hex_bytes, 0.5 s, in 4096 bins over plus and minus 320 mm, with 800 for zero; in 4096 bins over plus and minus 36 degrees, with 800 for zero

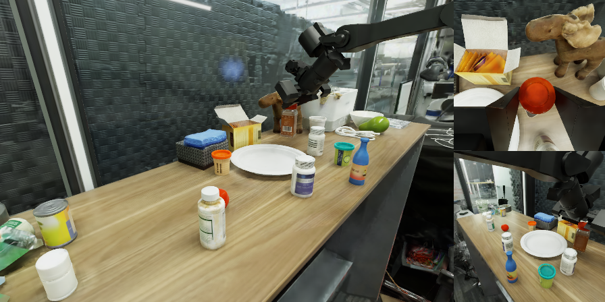R 194 137 741, -38 72 58, 84 0 55, 40. Camera 277, -1 36 93, 100 2 0

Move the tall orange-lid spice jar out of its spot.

7FE7FD8018027F87EF99B
